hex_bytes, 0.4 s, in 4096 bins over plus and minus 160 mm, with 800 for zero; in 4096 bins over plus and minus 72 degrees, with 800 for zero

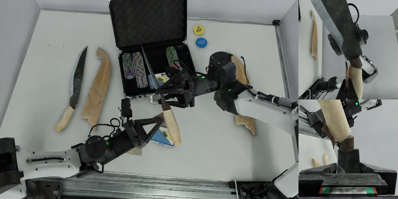R 40 620 269, -96 7 -26, -16 -92 36, 41. L 28 626 190, 87 -10 48, -9 -99 -6, 4. Camera 851, 0 92 38, 100 0 0

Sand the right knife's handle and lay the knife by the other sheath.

800800800800800800B747746FC7F887E79882DFFF
